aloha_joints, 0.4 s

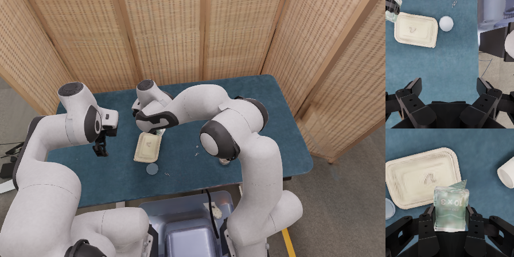R joints 19 30 19 -107 -13 134 -67, 507 136 112, 0 0 -100, 92 -38 0, 42. L joints 4 -41 5 -154 4 112 51, 320 304 308, -1 0 -100, -100 0 1, 85. Camera -136 -11 1129, 53 -3 -85, -7 -100 0
[0.067, -0.718, 0.085, -2.684, 0.063, 1.952, 0.897, 1.00, 0.336, 0.520, 0.339, -1.866, -0.233, 2.343, -1.166, 0.49]

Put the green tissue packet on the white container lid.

[0.067, -0.718, 0.085, -2.684, 0.063, 1.952, 0.897, 1.00, 0.394, 0.660, 0.346, -1.758, -0.302, 2.360, -1.221, 0.03]
